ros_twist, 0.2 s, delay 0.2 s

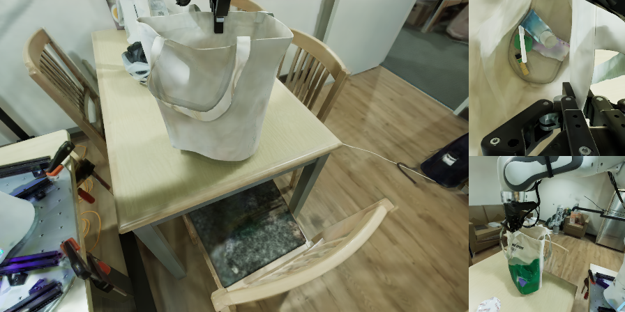R 617 119 356, -10 -4 -99, 25 97 -7, 12. Camera 361 -421 590, 31 55 -78, 87 -49 0

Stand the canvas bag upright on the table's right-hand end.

twist: {linear: {x: -0.001, y: -0.003, z: -0.027}, angular: {x: 0.13, y: -0.11, z: 0.01}}
gripper: {position: 0.000}
